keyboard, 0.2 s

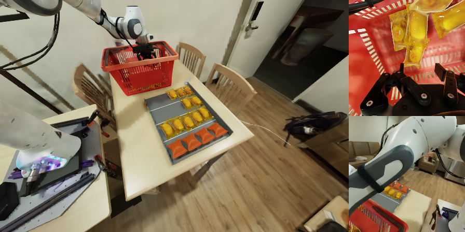R -206 436 847, 7 100 4, -100 8 -6, 70. Camera 575, 0 80 61, 100 1 0

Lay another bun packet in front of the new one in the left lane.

> f4 s3 k1 e1 l1 z10
